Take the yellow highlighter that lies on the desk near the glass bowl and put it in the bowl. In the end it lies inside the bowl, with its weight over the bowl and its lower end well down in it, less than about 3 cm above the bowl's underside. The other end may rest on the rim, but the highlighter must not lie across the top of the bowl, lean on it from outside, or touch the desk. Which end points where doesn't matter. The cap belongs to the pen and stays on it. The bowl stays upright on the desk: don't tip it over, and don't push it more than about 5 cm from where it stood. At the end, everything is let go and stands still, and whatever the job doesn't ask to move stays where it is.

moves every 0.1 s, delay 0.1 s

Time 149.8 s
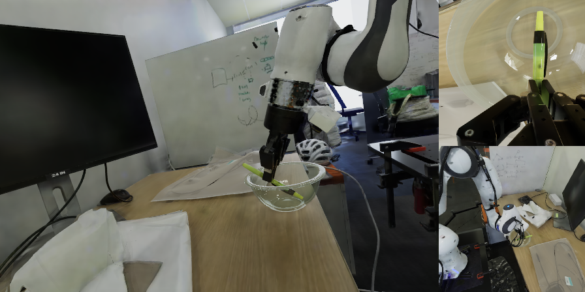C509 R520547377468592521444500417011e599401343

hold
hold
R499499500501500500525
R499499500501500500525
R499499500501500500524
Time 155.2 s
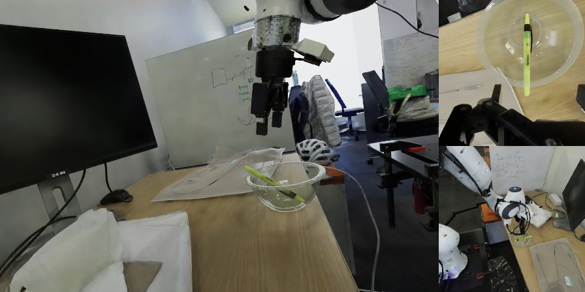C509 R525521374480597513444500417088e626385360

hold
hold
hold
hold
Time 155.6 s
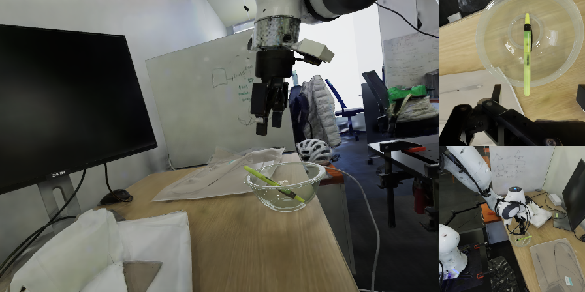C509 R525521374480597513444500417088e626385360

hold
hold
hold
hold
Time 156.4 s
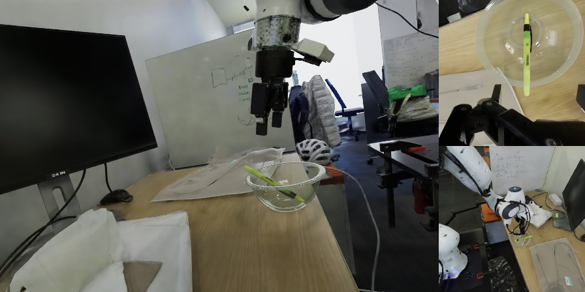C509 R525521374480597513444500417088e626385360

done
